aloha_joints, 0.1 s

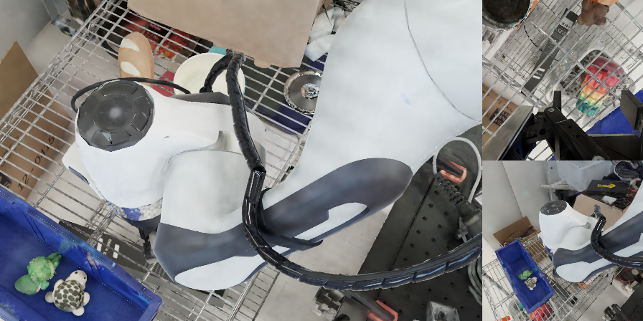R joints 12 38 10 -104 -14 144 -16, 618 236 114, 6 0 -100, -72 69 -4, 64. Camera 378 373 866, 23 -35 -91, -83 -55 0
[0.201, 0.669, 0.178, -1.824, -0.241, 2.521, -0.271, 0.72]

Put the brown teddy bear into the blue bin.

[0.181, 0.581, 0.126, -2.054, -0.151, 2.625, -0.039, 0.72]
